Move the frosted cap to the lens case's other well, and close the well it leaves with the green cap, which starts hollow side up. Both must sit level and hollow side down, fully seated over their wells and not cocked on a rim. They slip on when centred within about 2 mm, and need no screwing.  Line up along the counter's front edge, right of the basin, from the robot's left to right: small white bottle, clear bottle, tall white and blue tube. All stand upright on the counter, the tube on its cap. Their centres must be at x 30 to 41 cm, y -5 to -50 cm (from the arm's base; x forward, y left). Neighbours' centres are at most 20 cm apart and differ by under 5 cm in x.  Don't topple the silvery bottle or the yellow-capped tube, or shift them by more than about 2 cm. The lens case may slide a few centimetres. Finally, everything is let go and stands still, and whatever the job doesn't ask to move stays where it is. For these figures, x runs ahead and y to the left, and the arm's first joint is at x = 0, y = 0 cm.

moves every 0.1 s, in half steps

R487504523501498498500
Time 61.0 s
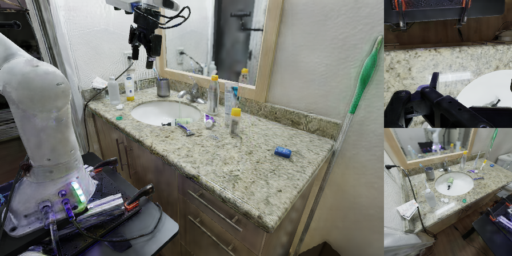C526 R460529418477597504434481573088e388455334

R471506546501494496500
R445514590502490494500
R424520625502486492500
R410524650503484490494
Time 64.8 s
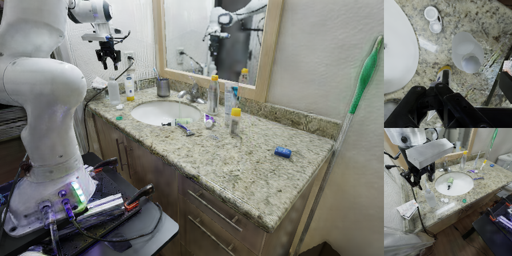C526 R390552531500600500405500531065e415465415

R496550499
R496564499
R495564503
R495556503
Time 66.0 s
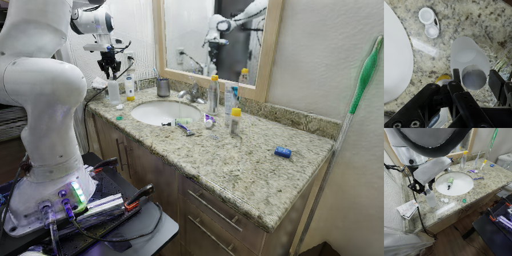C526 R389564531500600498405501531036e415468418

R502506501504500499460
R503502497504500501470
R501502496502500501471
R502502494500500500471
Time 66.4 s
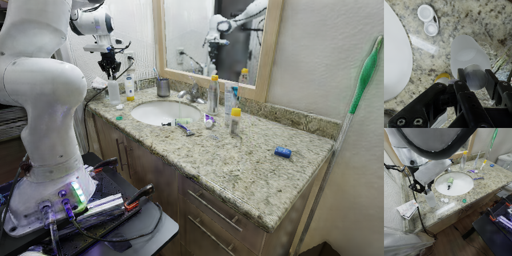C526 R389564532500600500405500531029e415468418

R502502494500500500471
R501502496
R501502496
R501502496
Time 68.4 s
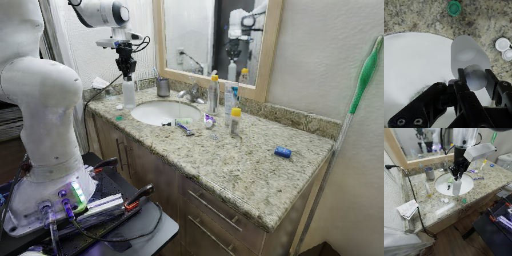C526 R425557493499600497423501564029e413449383

R612476352507528498490
R611476356507528496490
R612474361507528496490
R610474364507528496490
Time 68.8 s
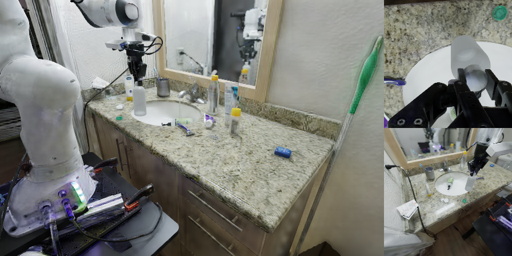C526 R443557470499600497437502577029e408447366

R610474366507528496490
R611474369507528496490
R613476369507528496490
R617474371506526495490
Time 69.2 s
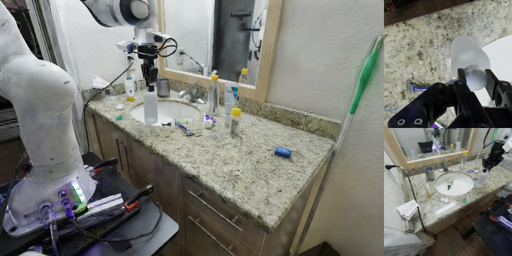C526 R461557449497600499452500588029e402447355

R621474370504526495490
R626474369502526492490
R628474368500526492490
R628474368498526493490
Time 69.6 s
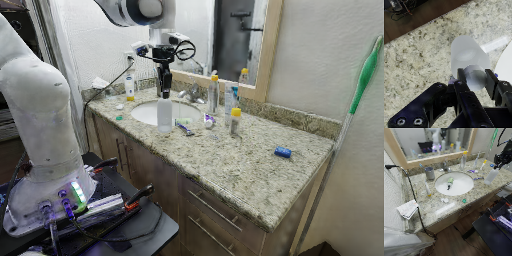C526 R478557428497600501469498595029e399449349

R631474366498526493490
R633476367498526493490
R637478366496528493490
R636490376496526493490
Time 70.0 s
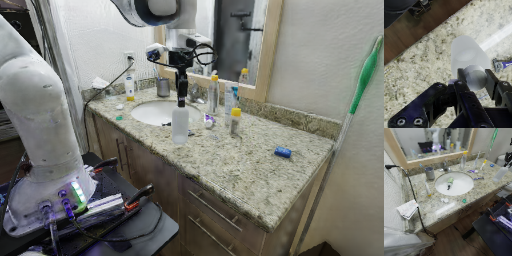C526 R494557406497600503487497599029e398449349

R634504388495524494490
R609520424493516496490
R585530455491510495490
R562528483491502495490
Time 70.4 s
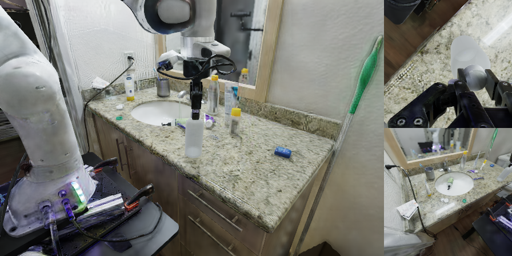C526 R505562393498600504499496600029e403448351

R547520498491496495490
R539504502493494496490
R537492503493494496490
R531494501493494496490
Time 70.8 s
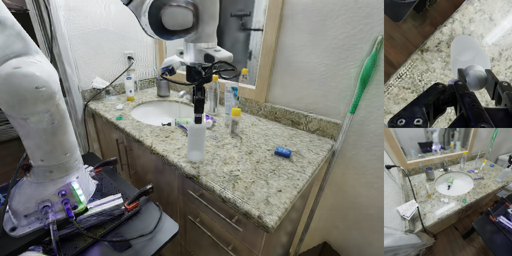C526 R506564393498600503499497600029e406447353

R531494501493494496490
R531494501493494496490
R531494501493494496490
R529494501495494496490
R523494501494496498490
R515494500
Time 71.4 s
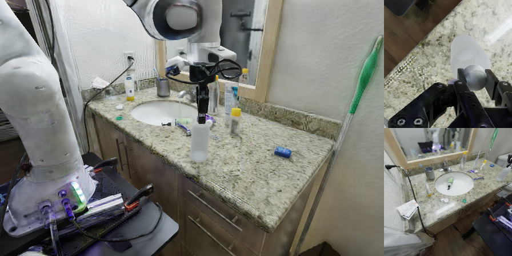C526 R510564394499600500497500600029e408447355

R509492499
R501492498
R497492497
R494494498
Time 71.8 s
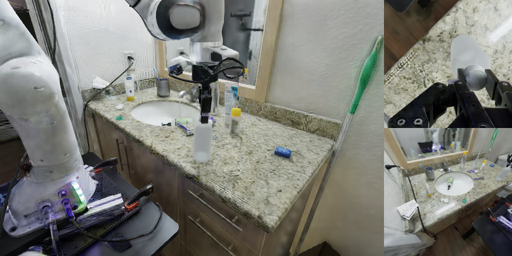C526 R511564394500600499497501600029e410447356

R492494500
R492494500
R492494500
R492494500
R492494500
R494496500
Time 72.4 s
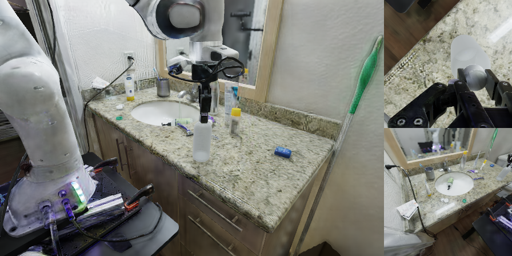C526 R511564393500600499497501600029e409447356

R496498501
R496500501
R496502501
R498504501
R498504501
R498504501
hold
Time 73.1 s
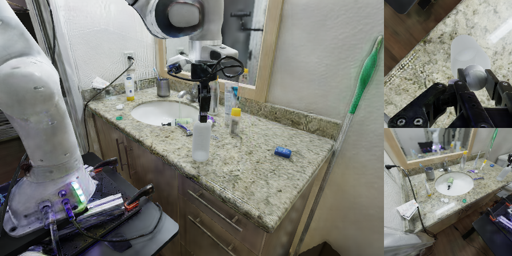C526 R510563393499600499497501600029e409447356

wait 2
R501502502
R501506502
R501506502502500499533
R503506503502500499533
